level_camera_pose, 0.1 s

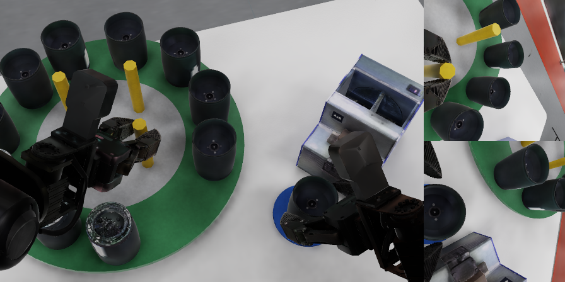R 149 771 338, -33 77 55, 85 0 52, 87. L -105 716 430, 36 65 67, 88 0 -47, 21. Camera 838, 0 87 50, 100 0 0
R537693335467577555585500552087 L474679358536565567588500453021

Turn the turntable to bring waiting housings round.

L475679361523565573595500469010
